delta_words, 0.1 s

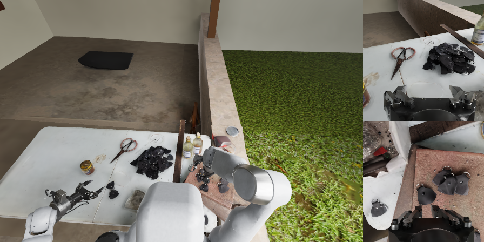R 148 995 434, 0 100 0, 39 0 92, 18. L -490 958 409, 35 56 75, 90 2 -43, 88. Camera 1151, 0 72 69, 100 0 0

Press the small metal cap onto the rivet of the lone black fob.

done
